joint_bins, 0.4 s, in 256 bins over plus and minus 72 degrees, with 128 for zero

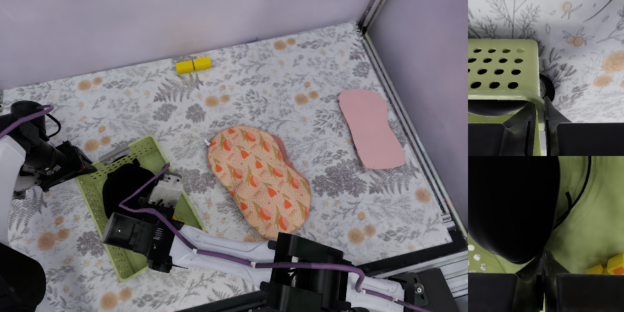R joints 62 139 107 -29 28 83, 310 183 21, 62 17 -76, -32 -83 -45, 0. L joints 3 131 114 -74 1 -105, 451 290 71, -2 -1 -100, 96 29 -2, 6. Camera 149 -3 772, 33 -8 -94, -24 -97 0

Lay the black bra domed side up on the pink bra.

130 123 112 149 135 136 0 128 128 127 129 128 129 0
